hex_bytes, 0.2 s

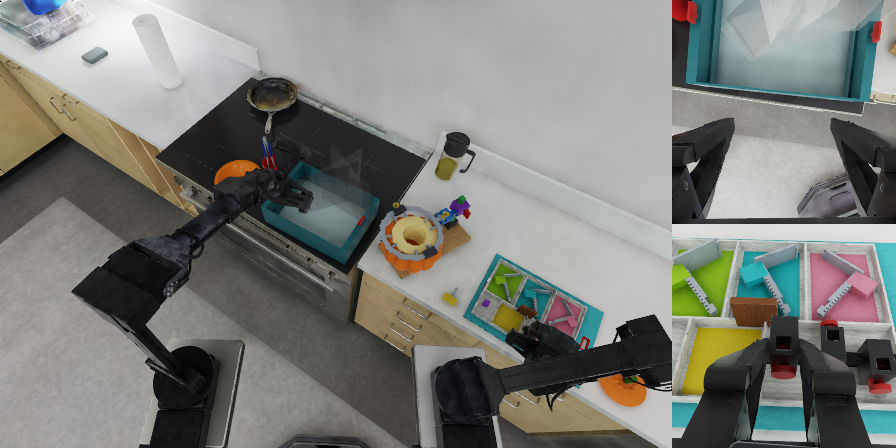R 569 1015 261, 50 51 70, 82 -1 -57, 22. L -107 779 536, 20 88 42, 91 0 -42, 78. Camera 1082, 1 86 51, 100 -1 0

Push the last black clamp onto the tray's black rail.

8037F9800800800800FFF800800800800800800011
